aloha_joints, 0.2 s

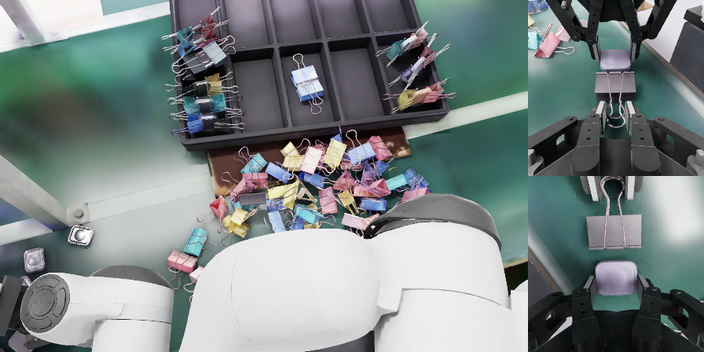R joints 53 45 15 -92 -14 131 -36, 283 299 31, -4 -8 -100, 90 -43 0, 45. L joints -85 -54 124 -132 18 115 89, 328 397 28, -31 -72 -62, -90 43 -4, 22. Camera 158 89 936, 36 -10 -93, -27 -96 0
[-1.480, -0.937, 2.157, -2.300, 0.319, 2.004, 1.550, 0.26, 0.917, 0.793, 0.255, -1.613, -0.248, 2.284, -0.633, 0.52]

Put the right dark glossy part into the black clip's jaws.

[-1.533, -0.955, 2.218, -2.280, 0.373, 2.069, 1.528, 0.00, 0.917, 0.800, 0.256, -1.602, -0.246, 2.279, -0.637, 0.05]
